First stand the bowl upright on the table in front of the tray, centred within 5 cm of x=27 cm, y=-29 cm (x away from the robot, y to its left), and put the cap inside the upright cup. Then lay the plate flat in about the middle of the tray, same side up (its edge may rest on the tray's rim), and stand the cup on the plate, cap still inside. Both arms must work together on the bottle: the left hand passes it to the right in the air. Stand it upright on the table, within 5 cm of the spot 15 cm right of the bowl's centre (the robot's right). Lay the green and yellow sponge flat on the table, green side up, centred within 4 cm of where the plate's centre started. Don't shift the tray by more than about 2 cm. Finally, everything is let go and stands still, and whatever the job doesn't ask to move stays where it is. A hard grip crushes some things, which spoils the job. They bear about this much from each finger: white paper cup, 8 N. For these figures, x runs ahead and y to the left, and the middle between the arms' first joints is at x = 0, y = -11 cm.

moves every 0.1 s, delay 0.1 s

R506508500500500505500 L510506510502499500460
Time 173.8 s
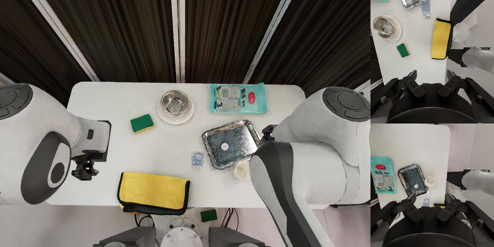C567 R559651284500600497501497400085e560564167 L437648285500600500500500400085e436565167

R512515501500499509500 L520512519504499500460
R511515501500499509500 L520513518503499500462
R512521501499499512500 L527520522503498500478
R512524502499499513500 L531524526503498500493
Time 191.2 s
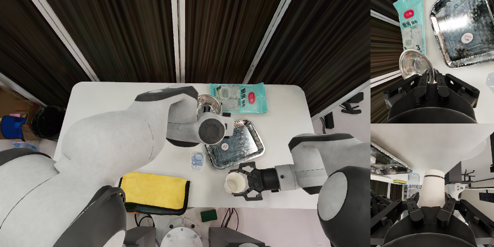C567 R544699272406533493508502400068e571568242 L524699336506588547495548412009e455574249

R516475492 L527495478499505503491
R522480492 L527495476499506503491
R528484492 L528495474499507503491
R535487492 L532494470499508503491
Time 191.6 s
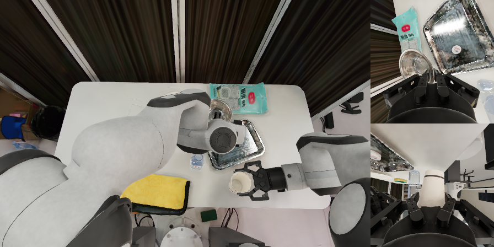C567 R548694271406534493508502400068e572565237 L533698329509588547489548413009e458573248

R531489495 L524495475499506503491
R534491496 L521496470499507504491
R536493495497498499500 L518497465499508504491
R540495495497498499500 L518497458499510504491
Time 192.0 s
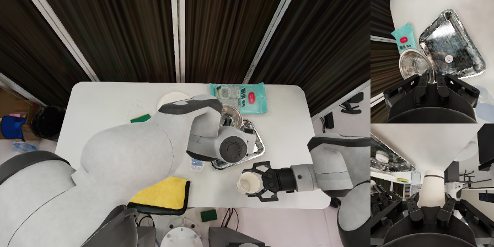C567 R555692271406534494507503400068e574565236 L542697322513588546482548414009e460573246

R533497495496498499500 L512497465500508504491
R535499494496498499500 L508497461500510503491
R536499493496498500500 L504497458501511503491
R541499493497497500500 L503498452501512502491
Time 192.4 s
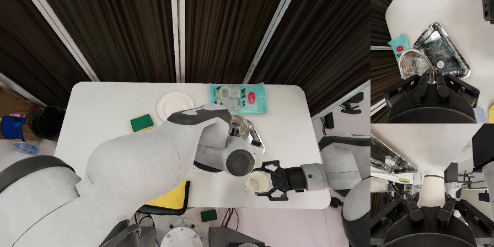C567 R563692272406534494507503400068e576566237 L547698312515588544474547415009e461572243

R535499493497498500500 L501497461500509502491
R536501492498498499500 L499497458500509501491
R536502492498497499500 L497497456501510501491
R539503491498497500500 L495499451501511500491
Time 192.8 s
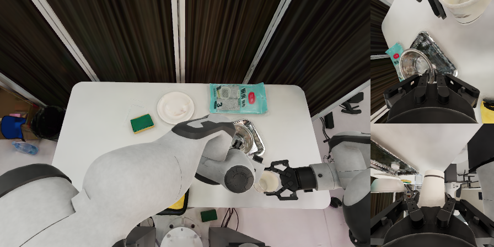C567 R571692272406534495506502400068e579569240 L548698301519589542465546419009e461569239

R532502491498497500500 L494499460501508500491
R528509491498497500500 L494498458500508501491
R523515490498497500500 L494497457501508501491
R521520490498496500500 L494497452501510500491
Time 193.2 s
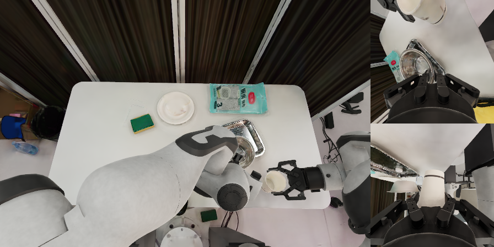C567 R578693272406534495506502400068e582572244 L546700289523589540457546422009e460567235

R518516491498497500500 L495497461501508500491
R514518492498497500500 L495498459501508500491
R511519494 L495498458501509500491
R508522495 L495500453501510500491
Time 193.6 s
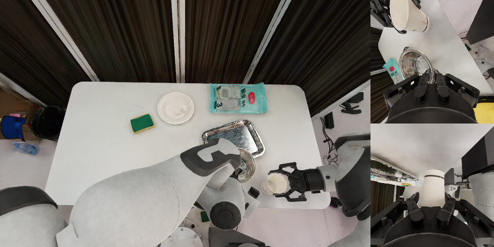C567 R581699271406534493508501400068e584576249 L545701277527589538450546427009e460565231

R508524496 L493508452501509500491
R508526498 L492514454501508500491
R508523499 L493514463501506500491
R508520500 L495517473501504501491
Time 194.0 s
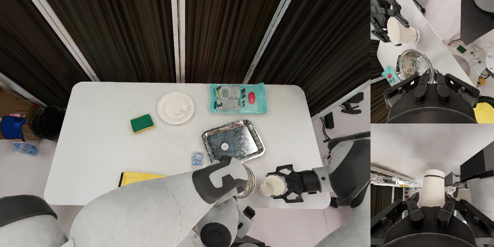C567 R581705269406533491510500400068e586581254 L542704264531589535443546432009e460564228

R508516501 L496519483
R508513501 L498521489
R508510502 L499521491501501501491
R508507501 L501521492
